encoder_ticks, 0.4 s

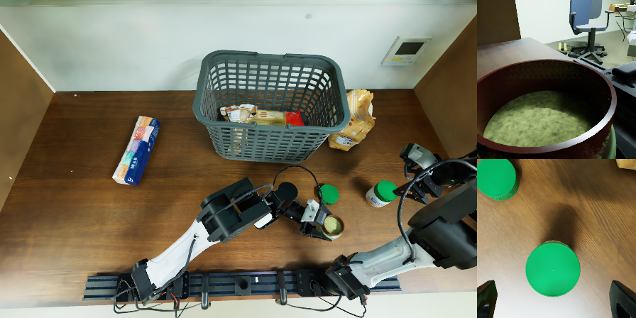R joints -52 106 92 -82 -24 -103, 253 -471 161, 27 31 -91, 78 -63 1, 86. L joints -60 145 70 68 61 8, 142 -273 56, -49 -87 -4, -87 49 0, 63. Camera -18 27 802, 48 -2 -88, -2 -100 2
1454,3256,3097,1115,1779,874,86,1368,3698,2847,2827,2737,2138,63

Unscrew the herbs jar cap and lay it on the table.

1450,3283,3107,1110,1786,861,86,1366,3734,2866,2837,2729,2134,45
